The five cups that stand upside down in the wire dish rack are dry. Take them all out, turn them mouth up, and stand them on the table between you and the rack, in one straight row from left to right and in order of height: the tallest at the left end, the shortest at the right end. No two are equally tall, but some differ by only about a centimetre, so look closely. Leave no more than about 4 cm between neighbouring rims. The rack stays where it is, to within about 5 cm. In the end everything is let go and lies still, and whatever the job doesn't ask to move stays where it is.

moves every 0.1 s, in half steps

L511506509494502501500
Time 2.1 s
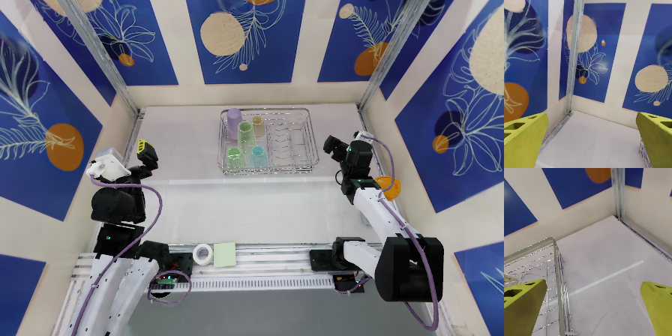C559 R585670376519537591591528469093 L412624341471483594595483527093

L523512516492506501500
L544522532483510502500
L553528542475512503500
L547522537476510504500
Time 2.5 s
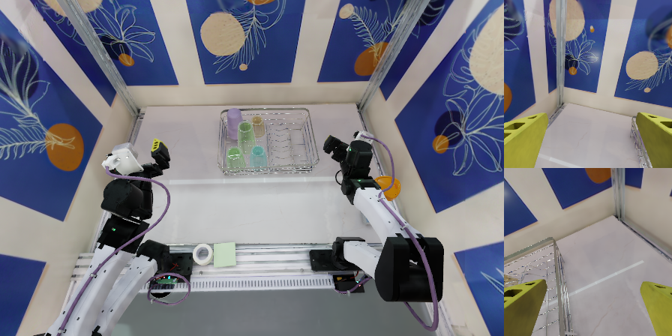C559 R585670376519537591591528469093 L421630347480493598597488519093

L544514535478508503500
L547510534479508501500
L553508537479510501500
L557514540476512501500
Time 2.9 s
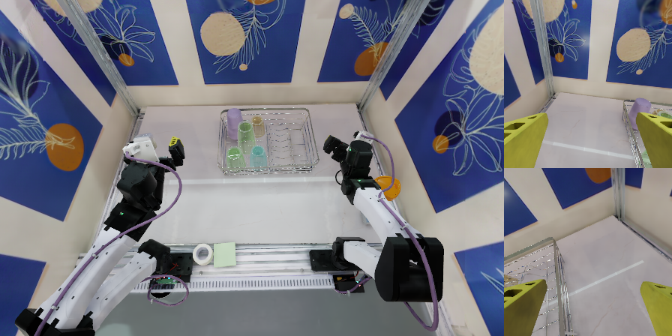C559 R585670376519537591591528469093 L430635354488507599599493513093

L557518540476512501500
L557514540477512500500
L562514541477514500500
L566514542476516499500
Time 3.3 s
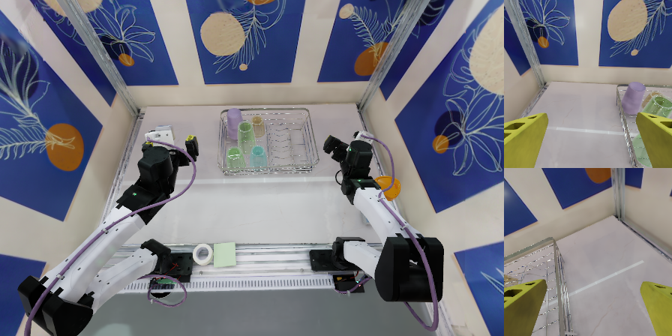C559 R585670376519537591591528469093 L440642362493523597600498508093

L569512539476518499500
L573512540476520499500
L575516541474522500500
L575520541474522500500
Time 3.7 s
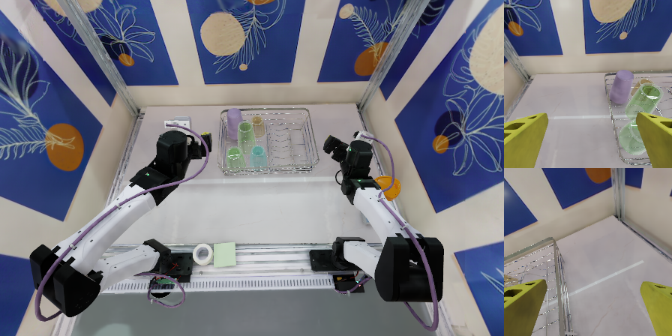C559 R585670376519537591591528469093 L450646370501536593600500498093

L575522541473522499500
L579522539473522499500
L579520539473520499500
L579522539472522500500
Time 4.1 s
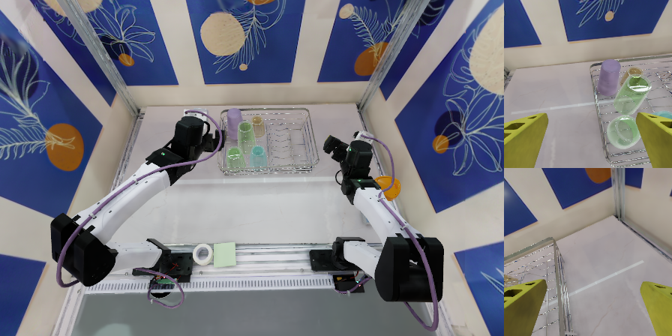C559 R585670376519537591591528469093 L461652377509550586599501489093

L579526539470522502500
L576526537470522502500
L577530535469522501500
L578532534468522502500
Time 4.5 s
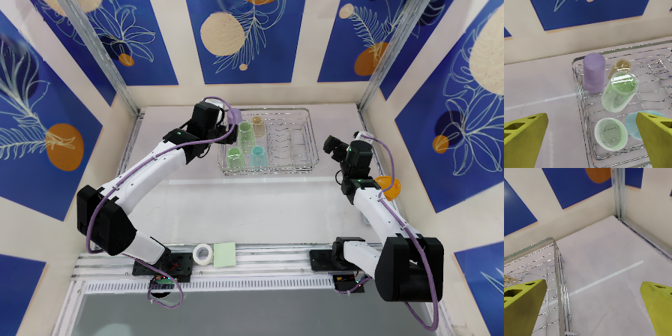C559 R585670376519537591591528469093 L471655384515560578598500481093

L576534532468522502500
L569534526469520504500
L558532517473518505500
L548528510476516504500
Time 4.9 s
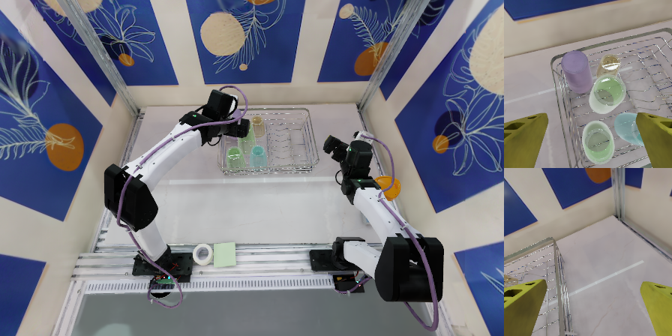C559 R585670376519537591591528469093 L482660392521571567596497473093

L541522507479516504500
L535520504482514504500
L529516502486512504500
L524516499488510506500
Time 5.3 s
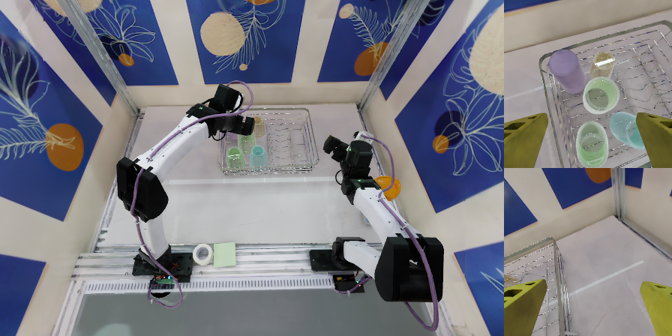C559 R585670376519537591591528469093 L486662394523575562595496469093

L523516500489510504500
L524514501489510504500
L526514503489510504500
L523514503489510504500
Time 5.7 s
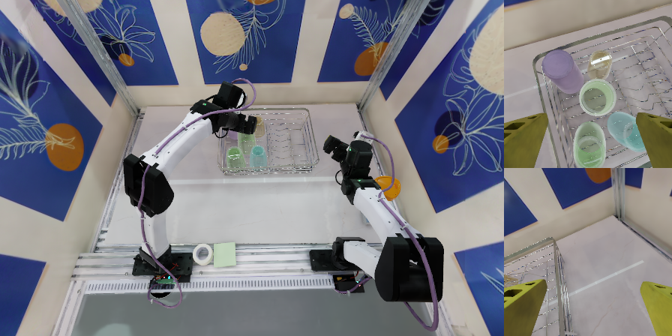C559 R585670376519537591591528469093 L488663396524577559595495468093

L518514499492510504500
L515512494492508504500
L511510493495506503500
L511508496496506502500
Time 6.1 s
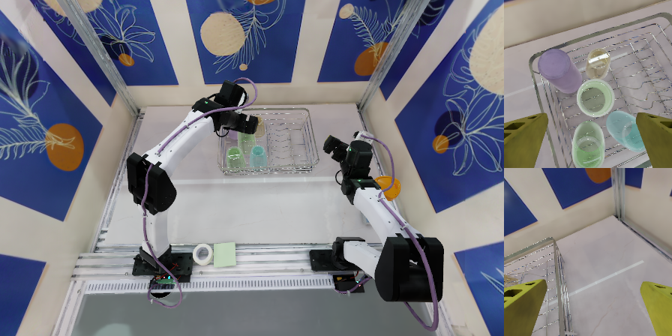C559 R585670376519537591591528469093 L489664396524579557594495467093

L511508496496506502500
L511508496498506503500
L510506497498506503500
L507504498
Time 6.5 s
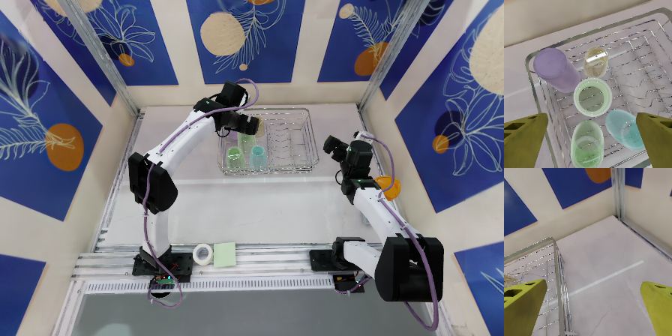C559 R585670376519537591591528469093 L490665395525579555593495465093

hold
hold
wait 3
L502516507
L507532513
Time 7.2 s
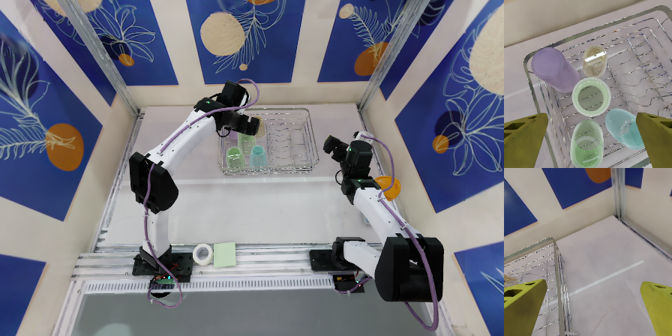C559 R585670376519537591591528469093 L490665395525580555593496464093

L513556523
L518576532
L518588535
L518588535
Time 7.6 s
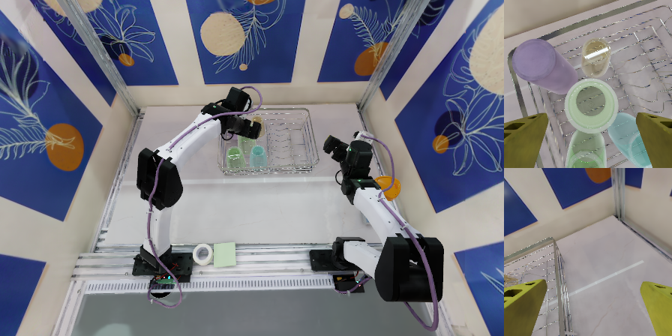C559 R585670376519537591591528469093 L492676398524582553593496464093

L515570532
L512552530507498495500
L510528523507498495500
L505516517507498495500
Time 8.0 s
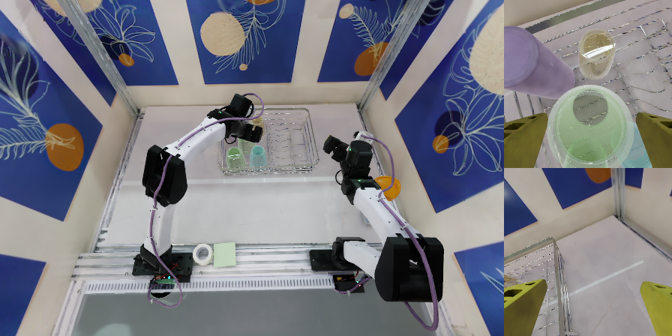C559 R585670376519537591591528469093 L494683401524581553593496464093

L503510512505498497500
L500510510
L499512507
L499512507
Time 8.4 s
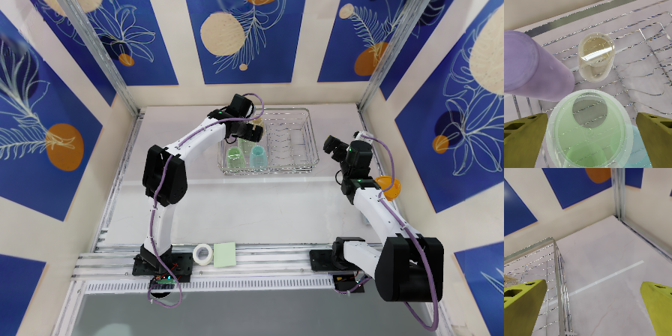C559 R585670376519537591591528469093 L494683401525580554593496464093

L498512506
L499506504
L498504503
hold
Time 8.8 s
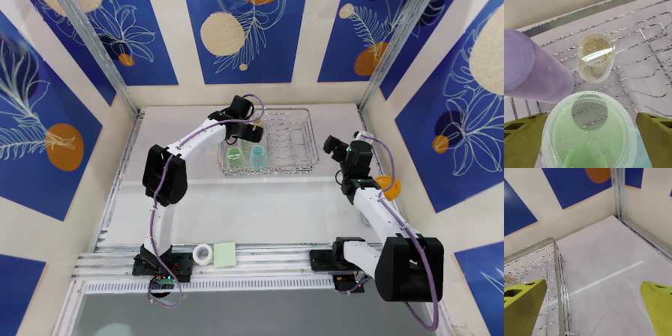C559 R585670376519537591591528469093 L494684402525580555593496464093

L498502499500498500460
L498500499500500500460
L498498499500500500460
L498498499498500499460
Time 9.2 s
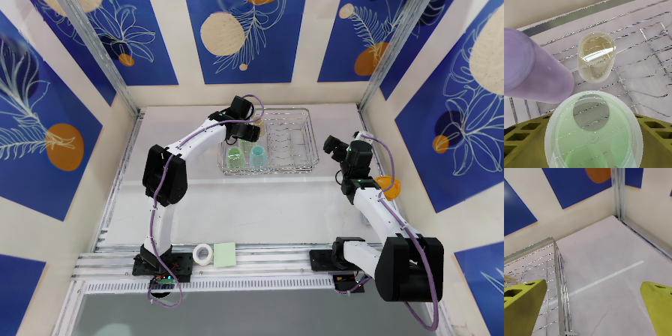C559 R585670376519537591591528469093 L494685402525580555593496464068

L501500498498500499460
L500500497500500500460
R494498498500498503500 L500486497
R490496497501498506500 L498474496
R478492493499494512500 L498446493506500499490
R465486490499492517500 L497416490508500499490
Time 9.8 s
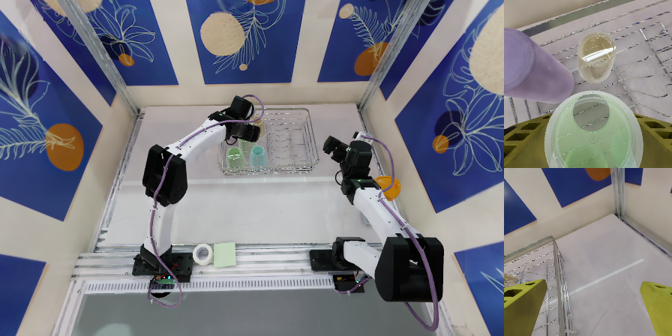C559 R584672376519539590590529468093 L494685402525580555593496464068

R466482491500492516500 L497414490508500499490
R456468491504488521500 L496386489512500497490
R450460489506488525500 L497362488517500495490
R449458490506488525500 L497358488519498495490
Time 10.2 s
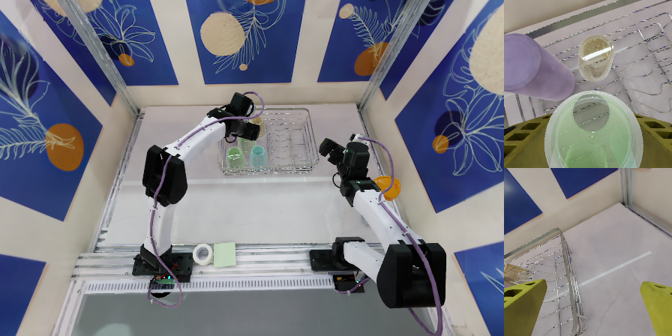C559 R579672373512543590589536471093 L494680401525581554593496463068

R445450492507486526500 L496340486522498495490
R462456496507490521500 L493360487519498495490
R455456492506488525500 L490354484521498496490
R459458493505490522500 L487370484518496496490
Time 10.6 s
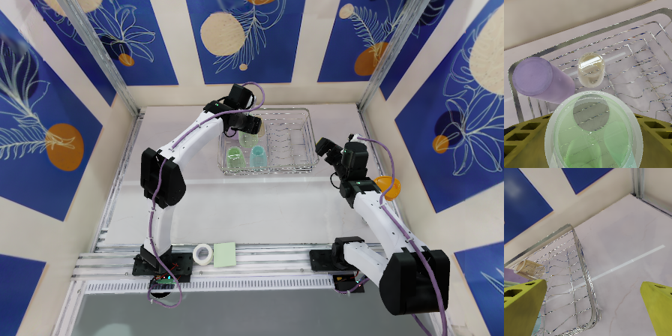C559 R573671372504544590586544474093 L495670401526578557593496463068

R445450489506486528500 L480362477517494491490
R436444488508484532500 L477354471519492482490
R427442483507482536500 L468358460516488470490
R425442482506482541500 L463364456516484457490
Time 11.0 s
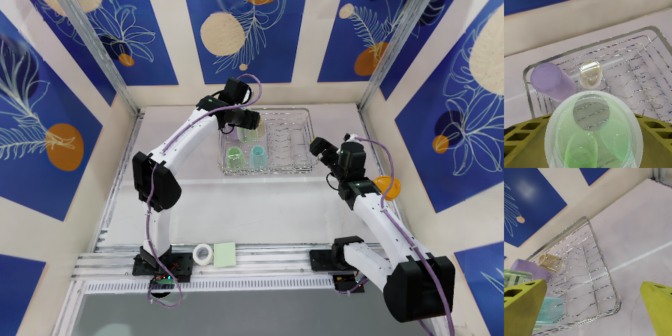C559 R564668370492544590581555480093 L493660397529575560594491466068

R424442481503482541500 L463386450512482449490
R424442481503482541500 L466400463513480442490
R425442479503480541500 L472406471514480437490
R425440479505482542500 L478404473515480433490
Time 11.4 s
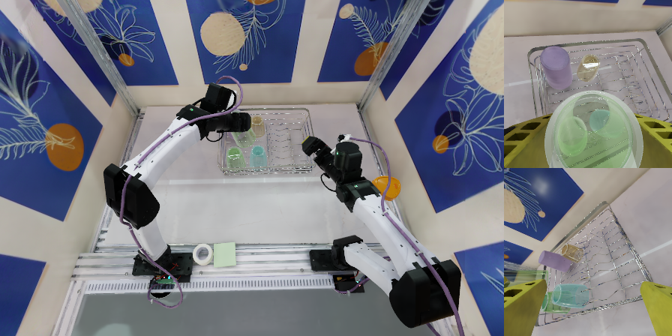C559 R553665367478542588572568485093 L486656389537570561593471477068

R426440477505482542500 L484398469518482432490
R425436479505482542500 L485394468519482431490
R426432480507482543500 L488394467520482429490
R426428480508482545500 L488396467520482429490
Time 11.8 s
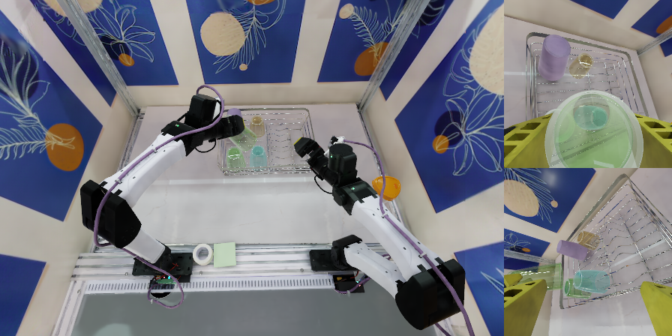C559 R543663364464541584561579488093 L483654382547560565584448487068

R425422482510482546500 L489400469522482431490
R425418482512482546500 L490402467522482431490
R425418482512482546500 L492402465522482431490
R425418482511482547500 L492402465522482431490
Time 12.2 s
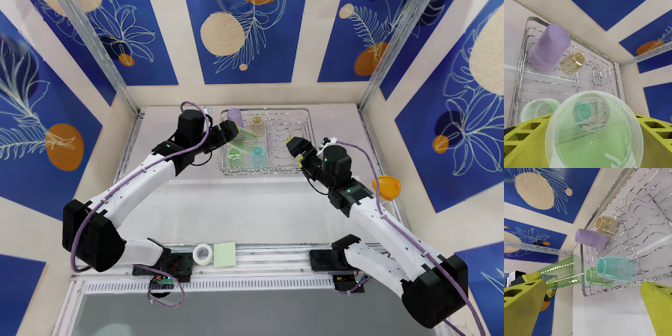C559 R533659361453535581549587491093 L481654376553549569571430496068

R428422481511482547500 L493400464522480431490
R428428481510482546500 L497402462522480431490
R426436480507482546500 L498404460522480431490
R426446480504480544500 L501406460522480431490
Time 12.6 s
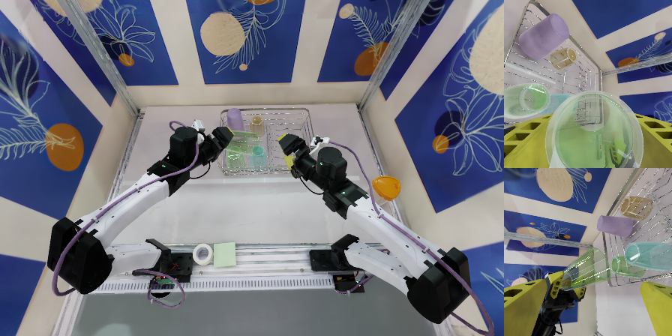C559 R521651358440522577529596496093 L480653367558534574547412504068

R450458486504486534500 L497408475522482446490
R456462488504488531500 L495406481522482449490
R460464486505488529500 L494408482523480452490
R456464485503486528500 L491414475522482453490
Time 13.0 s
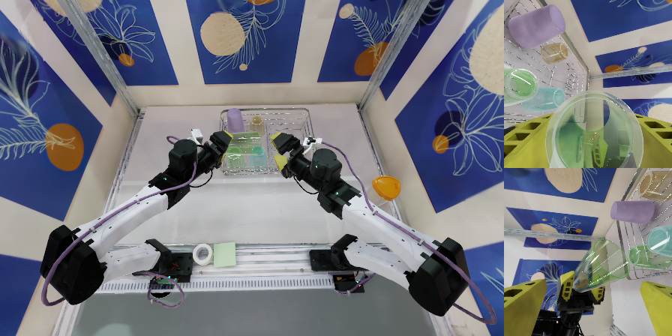C559 R514648356433514573517598497093 L481652363558524578530405507068

R467470487505490522500 L491418483521484461490
R471470488505492519500 L488416486523484462490
R474470487505492519500 L488418486521484463490
R476474491504492518500 L489422481521484463490
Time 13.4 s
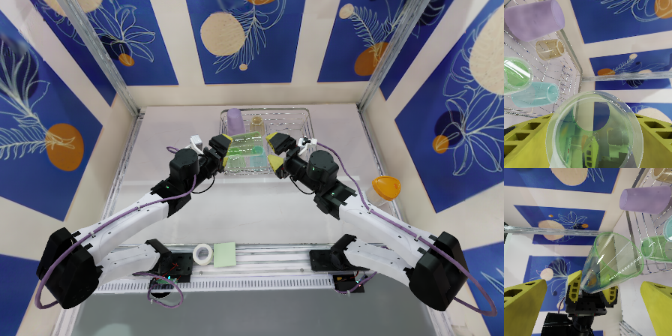C559 R510645355430509571510599497093 L482652360556518581519402508068

R478478493505494517500 L488422483521486463490
R481480492504494514500 L487420487522486466490
R480480490504494514500 L486422486520486468490
R482478491503494515500 L487420484519486466490
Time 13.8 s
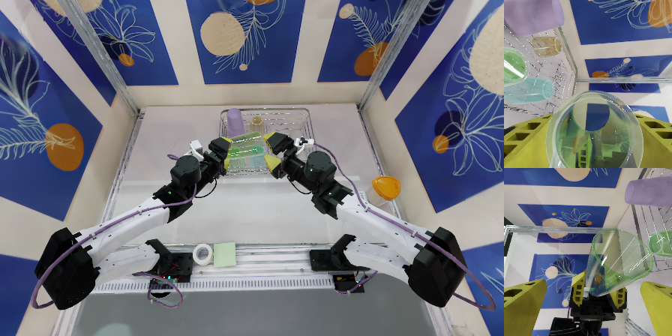C559 R507644354428506569505600497093 L482652358554513583511401508068

R485482493503496512500 L487424487519488469490
R489484494503496510500 L485424493520490475490
R494486495504498508500 L485428496519492479490
R495486496505498507500 L485430496519492482490
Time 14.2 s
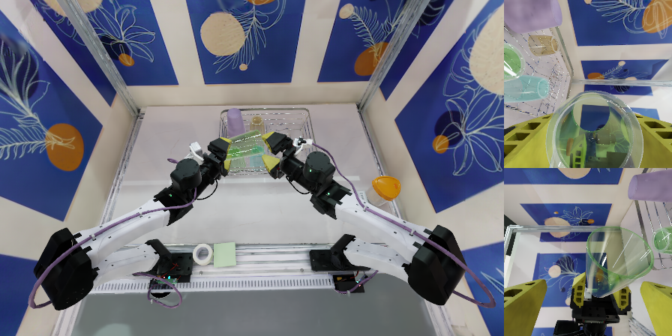C559 R506643354427504569503600497093 L482651357553509584506400507068

R495488496505498507500 L487432494518494484490
R495490496503498505500 L487434494517494485490
R495492496 L488442496516496487490
R497494498 L492458497512496491490
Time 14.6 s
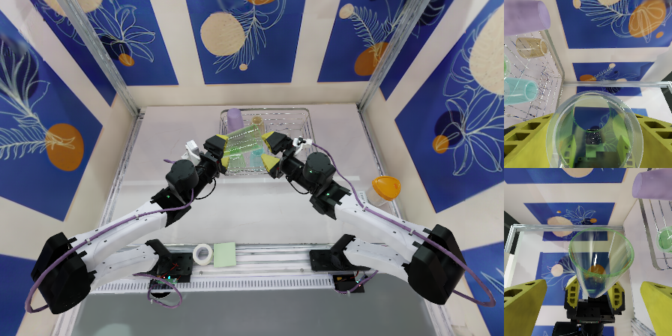C559 R506642353427502568501600498093 L481644357551501586500400502068

R498496499 L497476500507498495490
L500490500
L502496501
L502496501
L502496501
L502496501
L502496501
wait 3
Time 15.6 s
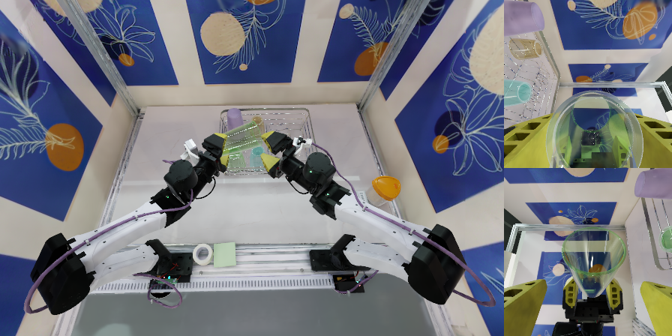C559 R505642353427501568500600499093 L480643357551499586499400500068

hold
hold
hold
L501504498
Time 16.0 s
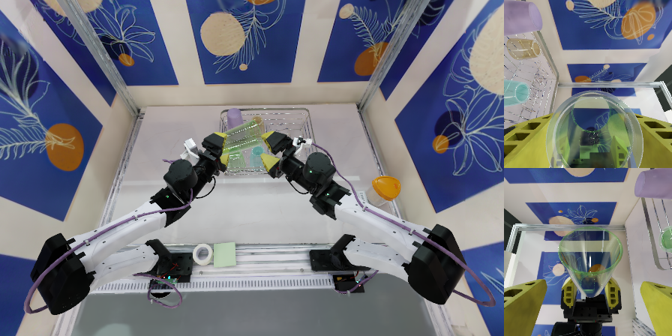C559 R505642353427501568500600499093 L481642357551498586498400499068

L501504498
R498500499 L507504495499502502490
R495498496500500497500 L512504491499504502490
R492494494 L527504478499510502490
R492492494 L539504470499514502490
R498490499 L547504463499518502490
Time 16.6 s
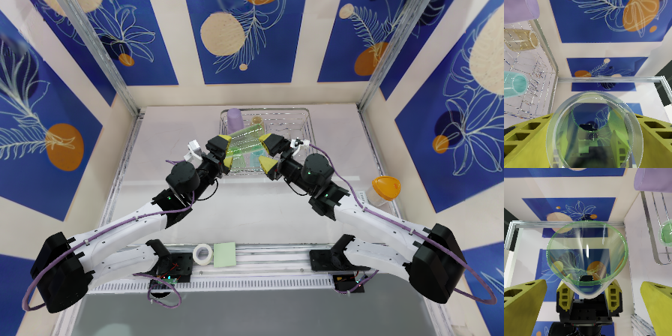C559 R503643351425502566501600498093 L485642354555498583498400499068

R503486505502506497500 L547502460499518502490
R507484508504506498500 L539502467499516502490
R505482507504506498500 L534504470499514502490
R505482507504506498500 L525502479500510500490
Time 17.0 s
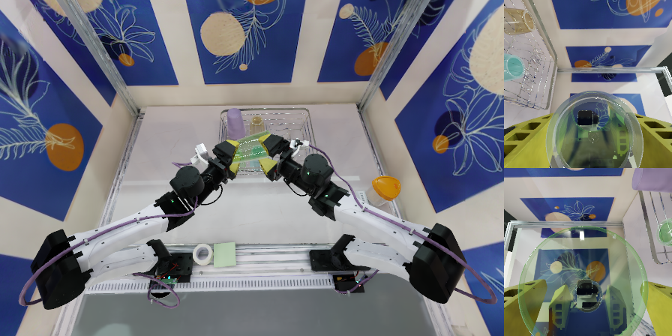C559 R503643351425503566502600497093 L490642349561499579498400500068

R505482507506506499500 L517502485500508500490
R505482507506504499460 L512500491
R505482504504504501460 L507500495
R503490502503502500460 L507496495
